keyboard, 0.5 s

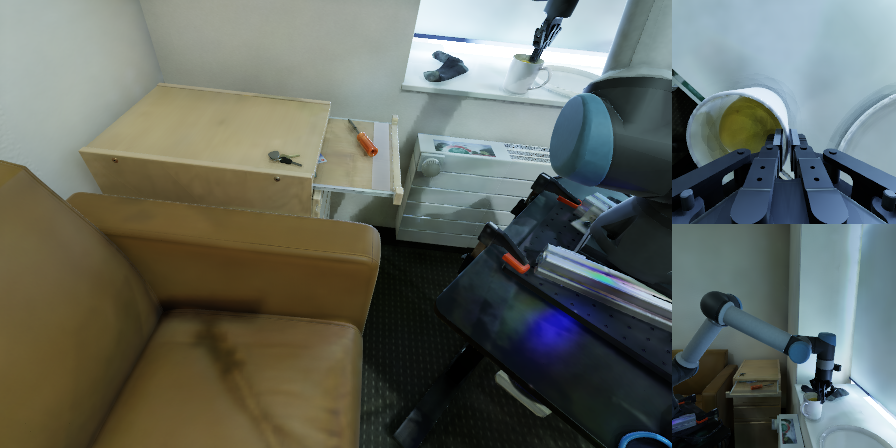R 639 333 1074, -5 100 -5, 78 7 63, 6. Camera 469, 4 72 69, 100 -6 0

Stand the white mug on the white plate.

> r46 x6
